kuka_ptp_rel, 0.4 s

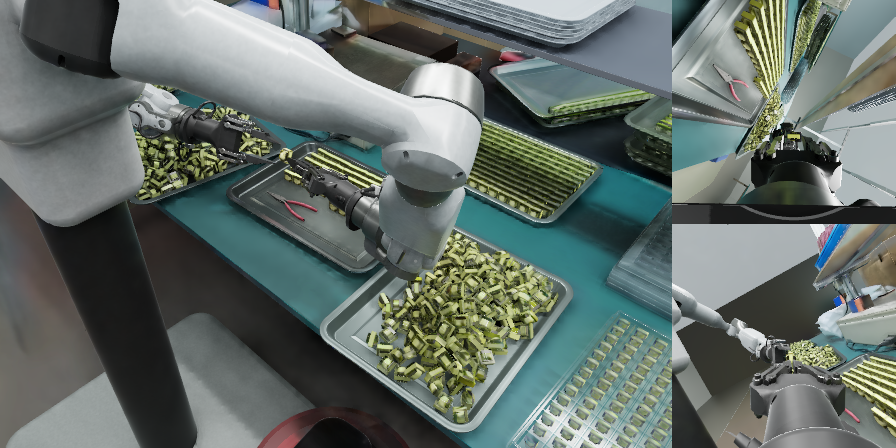R joints -2 38 -94 73 104 36 -72, 357 -71 159, 3 100 4, 89 0 -46, 7. L joints 33 -38 52 -93 -146 28 25, 351 -23 159, 31 -95 -6, 46 9 89, 39. Camera -222 -745 764, 55 53 -65, 69 -72 0

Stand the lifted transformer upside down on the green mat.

R: PTP_REL {A1 -2.31, A2 -0.83, A3 4.13, A4 0.05, A5 -2.58, A6 -1.62, A7 0.55}
R: GRIP(0.0)
L: PTP_REL {A1 -0.45, A2 -1.92, A3 -0.02, A4 0.22, A5 -0.66, A6 -1.20, A7 -1.39}
L: GRIP(37.9)
